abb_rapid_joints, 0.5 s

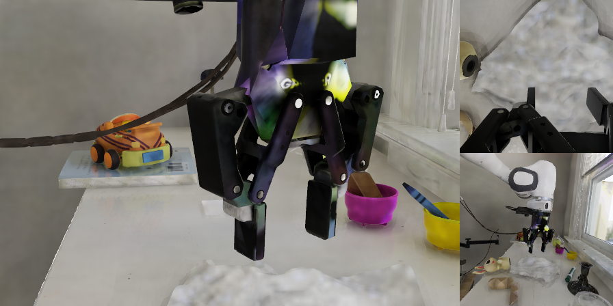R joints -5 -12 -13 -131 -2 119 61, 451 -149 82, -2 2 -100, 97 22 -2, 59. Camera 274 -458 220, 40 89 -23, 91 -41 0
MoveAbsJ [-4.9,-11.9,-13.3,-131.1,-2.5,118.5,61.2], vmax, fine, tool0;
g_MoveTo 58.5;

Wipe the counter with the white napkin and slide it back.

MoveAbsJ [-5.8,-12.9,-13.3,-133.9,-3.8,121.9,64.4], vmax, fine, tool0;
g_MoveTo 58.1;
